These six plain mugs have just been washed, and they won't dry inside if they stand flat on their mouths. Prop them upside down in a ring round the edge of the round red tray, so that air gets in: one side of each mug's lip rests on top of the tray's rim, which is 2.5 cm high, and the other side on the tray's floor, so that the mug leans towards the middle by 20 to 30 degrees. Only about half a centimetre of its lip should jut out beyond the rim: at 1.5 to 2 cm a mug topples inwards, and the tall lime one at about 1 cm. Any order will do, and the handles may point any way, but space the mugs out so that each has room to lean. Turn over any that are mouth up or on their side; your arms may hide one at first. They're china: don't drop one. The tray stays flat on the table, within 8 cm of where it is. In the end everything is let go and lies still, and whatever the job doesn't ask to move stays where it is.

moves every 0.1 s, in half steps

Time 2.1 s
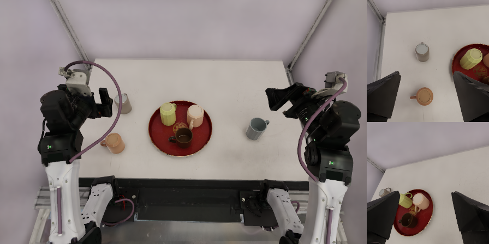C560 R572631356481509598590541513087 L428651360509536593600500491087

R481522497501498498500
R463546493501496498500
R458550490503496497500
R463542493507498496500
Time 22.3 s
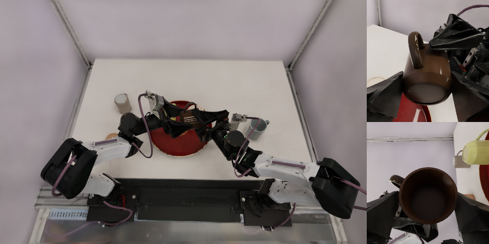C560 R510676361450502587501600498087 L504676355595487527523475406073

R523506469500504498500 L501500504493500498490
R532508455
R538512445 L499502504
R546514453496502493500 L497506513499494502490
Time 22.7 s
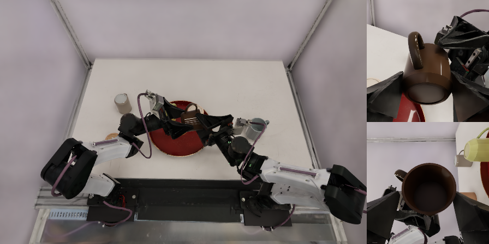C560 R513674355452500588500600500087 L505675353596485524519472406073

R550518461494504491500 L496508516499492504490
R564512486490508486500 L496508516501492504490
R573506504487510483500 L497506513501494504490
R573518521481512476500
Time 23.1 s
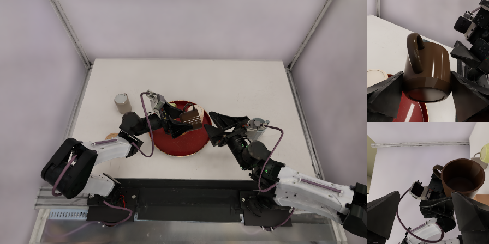C560 R525661352458489590488599507087 L504680356596492528524468408073

R571570536468516456500 L492466494514502498490
R559616537455512445500 L481442490524500498490
R529644526453504444500 L481438490524502496490
R528642520452502448500 L478428487528502497490
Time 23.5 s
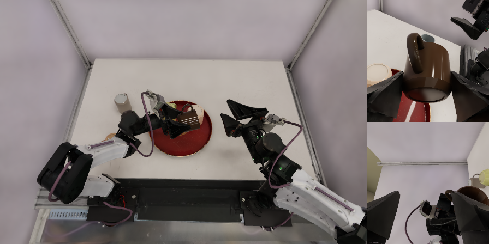C560 R537657358470494595494600504087 L502680356595496530527470408073

R528646522448502451500 L498444490524502506490
R543646532445508452500 L511460493519502518490
R548642535444512457500 L520462497519502520490
R546650534440512459500 L520464499519504526490
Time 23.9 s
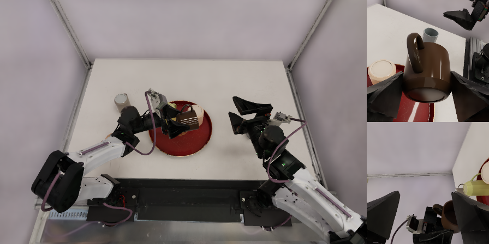C560 R545662364479506598502600494087 L502681356595506530530476408073

R547654531437512462500 L520470497520506530490
R535640518443506469500 L514466497518506520490
R527626508448502474500 L509462496518506512490
R531622507447504476500 L509466494517508516490
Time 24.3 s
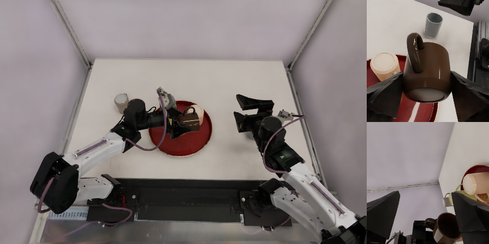C560 R551669369488519597508598482087 L502685356593522528532481407073

R548626519443512477500 L513466495518512522490
R550626518443512479500 L517454496521514519490
R547642513439514480500 L517462496520520524490
R541652506436516483500 L515484494514522531490
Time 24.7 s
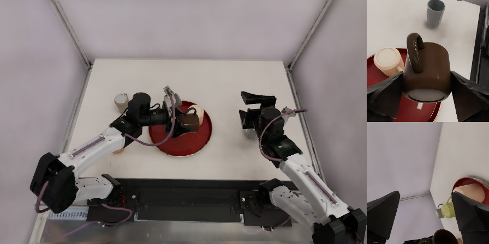C560 R558676376499531595509595469087 L502684356590535525531489405073

R530634495443510486500 L515494492512528538490
R523612486453506487500 L514496488512532540490
R520594472460504489500 L511498485512536538490
R517582469465502490500 L510502483511538536490
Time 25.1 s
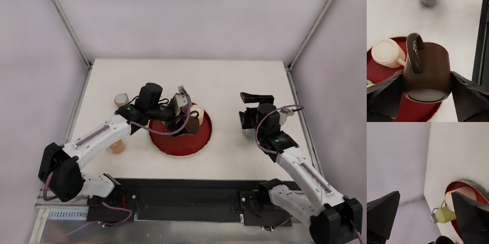C560 R560681379502538592509592462087 L502687356582555515521496402073

R515584469464502488500 L510508483509540535490
R515584469466500488500 L512512482506544533490
R515580469466500488500 L514516482504546532490
R514574474470500489500 L516518482503548530490
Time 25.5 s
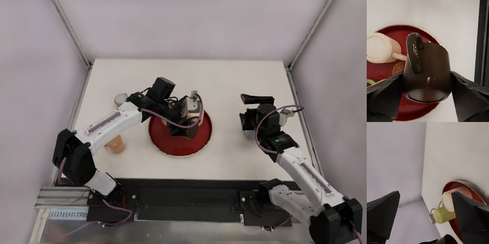C560 R561683378503542591509590458087 L502693356570571501504499400073

R510568475473500490500 L516526482501550527490
R505558478477498491500 L517530479498552525490
R503550481480498493500 L518540481498552523490
R502538485486498495500 L522544480495552522490
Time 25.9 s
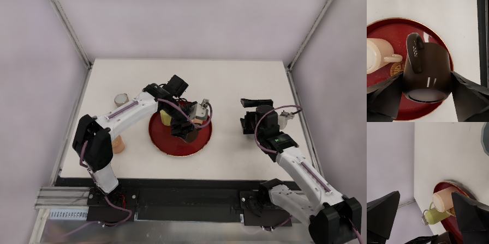C560 R562689375505549587511586450087 L503701356555582486482495402073

R499522490491498498500 L520546481493550520490
R499508494 L518540481492546517490
L516532482491540513490
R496494501 L512510481493528506490
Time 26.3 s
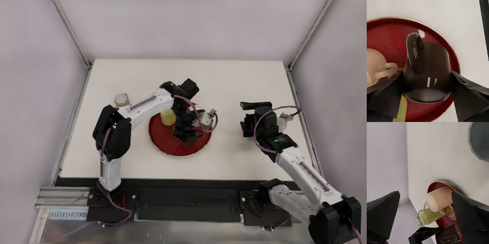C560 R562692374505553585513584447087 L504711357541588474464489407073

R497492503 L513502478492524502490
R499492502 L513498478492520500490
R499492502 L518498481490518501490
R499492502 L518504481490516501490
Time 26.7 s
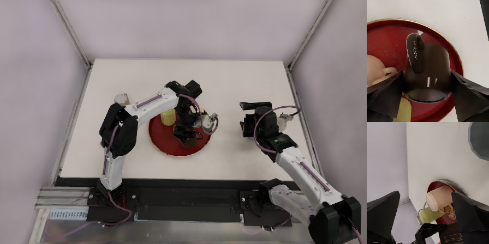C560 R562692374505553585513584447087 L504714357535588469456487411073

R499492502 L515502480490516501490
R499492504 L514500476490514501490
R501492504 L515498478490514501490
R501492504 L515496478490512501490
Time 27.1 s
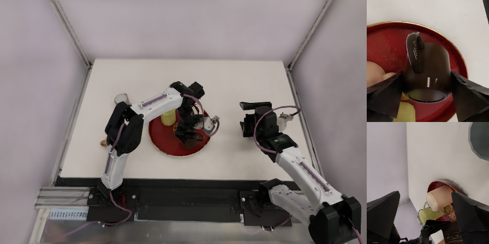C560 R562692374505553585513584447087 L505717357532589466451485414073

R500492502 L513492478489508499490
R499494502 L511486479491506498490
R499494502 L511480479491504498490
R500496502 L512480481493502496490
